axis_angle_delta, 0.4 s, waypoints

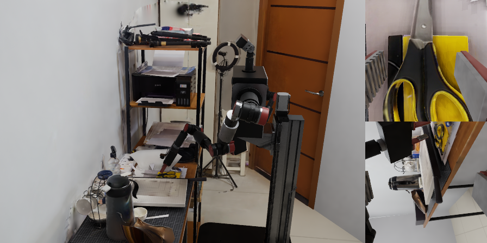R 115 -196 120, 80 57 -17, -14 -10 -98, 70. L 448 -12 54, 48 1 -88, 0 -100 -1, 49. Camera 84 1768 1005, 13 -93 -34, -99 -14 0

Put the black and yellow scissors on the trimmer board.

right position: 0.0 0.0 0.0
left position: 1.7 0.0 -3.0; rotation: -0.85 -0.23 0.47 0.4; gripper: 4.9
